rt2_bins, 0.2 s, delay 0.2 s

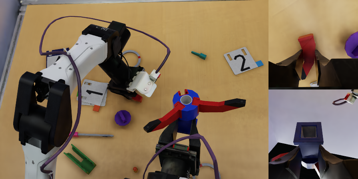R 229 -36 232, 95 -23 -19, 21 97 -11, 31. L 387 111 17, -24 -46 -85, -89 45 1, 24. Camera 2 -2 854, 43 12 -90, 6 -99 -10

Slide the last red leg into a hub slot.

0 128 128 128 128 128 128 206 130 122 150 114 114 128 219
